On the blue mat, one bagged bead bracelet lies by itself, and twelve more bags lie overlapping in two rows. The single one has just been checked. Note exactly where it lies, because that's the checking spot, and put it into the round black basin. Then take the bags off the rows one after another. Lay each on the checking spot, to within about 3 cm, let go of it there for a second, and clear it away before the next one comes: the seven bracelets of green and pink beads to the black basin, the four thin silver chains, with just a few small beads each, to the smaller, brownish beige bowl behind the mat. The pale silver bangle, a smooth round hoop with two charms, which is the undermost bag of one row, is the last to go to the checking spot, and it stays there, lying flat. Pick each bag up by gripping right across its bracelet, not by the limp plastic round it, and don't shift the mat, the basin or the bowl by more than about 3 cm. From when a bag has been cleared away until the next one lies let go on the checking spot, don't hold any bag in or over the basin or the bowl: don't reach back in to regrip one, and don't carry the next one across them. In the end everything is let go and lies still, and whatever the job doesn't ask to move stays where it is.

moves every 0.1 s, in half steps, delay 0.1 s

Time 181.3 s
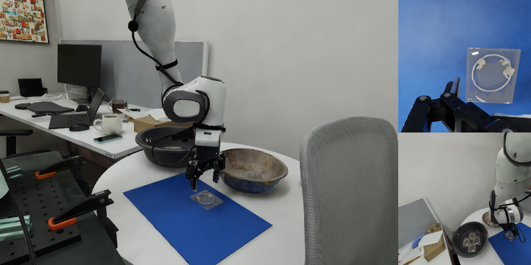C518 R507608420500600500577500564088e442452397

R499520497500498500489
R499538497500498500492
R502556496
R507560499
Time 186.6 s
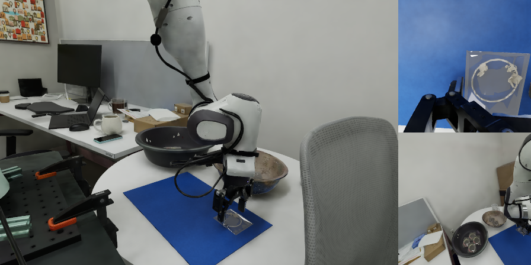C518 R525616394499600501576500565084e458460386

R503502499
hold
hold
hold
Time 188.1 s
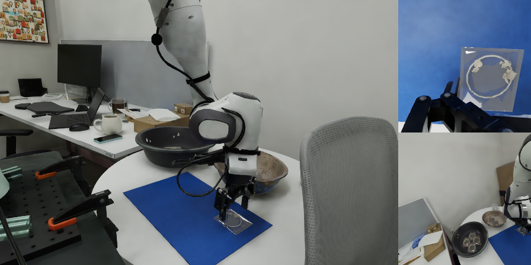C518 R528613394501600500576499565088e457458385

R479350497
R471370495499500506500
R468396494500500509500
R467436491500500509500
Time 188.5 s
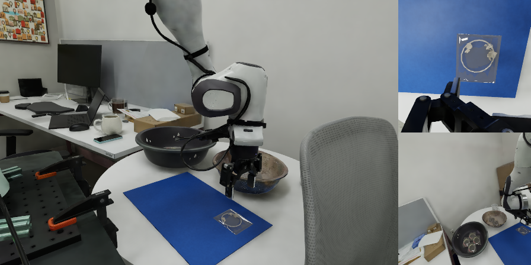C518 R529593395503600501576497565088e451445384

R472466489498500508500
R476484489498500508500
R479490493497500505500
R483490494499500506500
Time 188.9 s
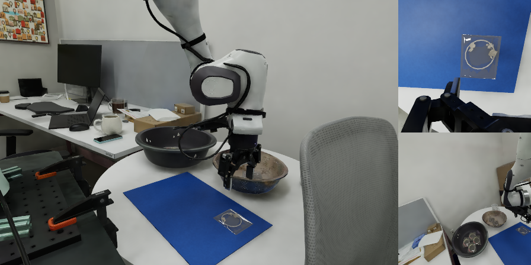C518 R528590394502600501576498565088e448441383

R485490495
R488488497
R492490498
R496492500
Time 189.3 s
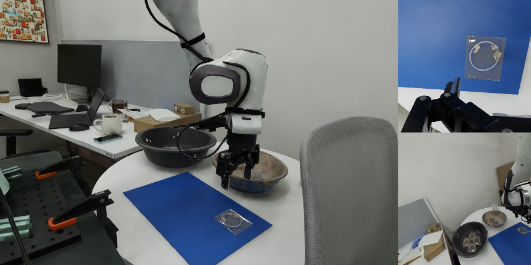C518 R526589394500600500576500565088e448440383

R497496501
hold
hold
hold
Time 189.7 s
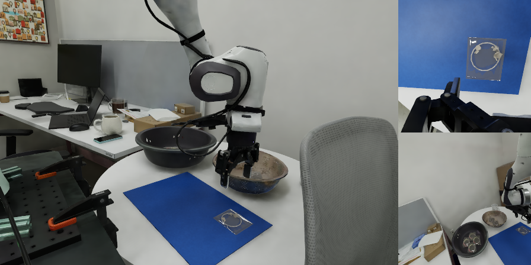C518 R526588394500600500576500565088e447439383

hold
hold
hold
hold
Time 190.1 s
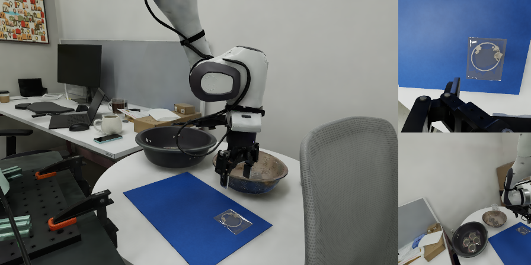C518 R526588394500600500576500565088e447439383

hold
hold
hold
hold
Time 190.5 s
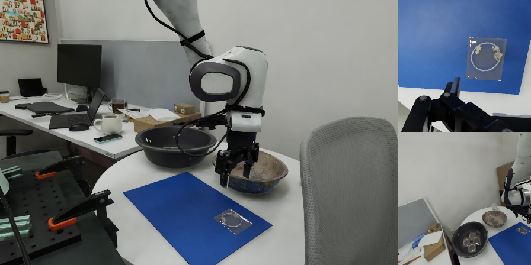C518 R526588394500600500576500565088e447439383

hold
hold
hold
hold
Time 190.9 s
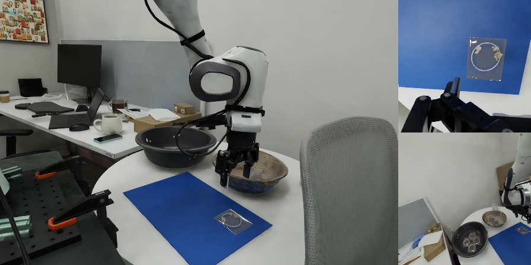C518 R526588394500600500576500565088e447439383

done
